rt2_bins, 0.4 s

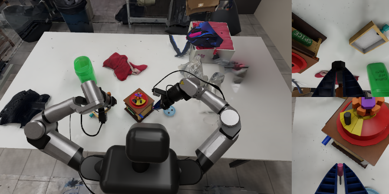R 388 -61 145, -8 63 -77, 98 -8 -16, 10. L 372 220 198, 39 -1 -92, -8 100 -5, 12. Camera -130 -32 1051, 55 3 -83, 5 -100 0

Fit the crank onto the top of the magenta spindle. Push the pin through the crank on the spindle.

0 131 131 133 134 135 121 255 136 112 134 130 126 122 255
